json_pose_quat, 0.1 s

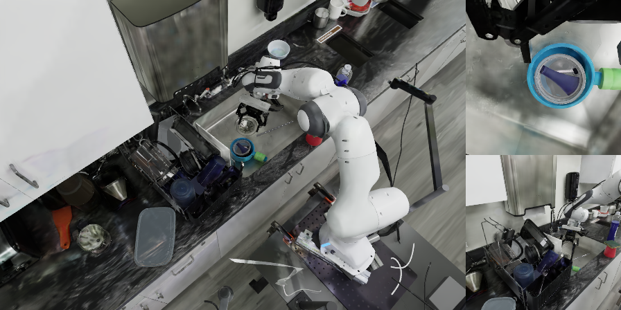R 612 -95 163, -19 52 -83, -93 -37 -1, 88. Camera 49 510 1491, 34 -31 -89, -67 -74 0
{"arm": {"position": [0.612, -0.095, 0.163], "rotation": [0.169, -0.792, 0.536, 0.237], "gripper": 0.088}}

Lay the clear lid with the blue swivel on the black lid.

{"arm": {"position": [0.613, -0.097, 0.157], "rotation": [0.158, -0.790, 0.543, 0.237]}}
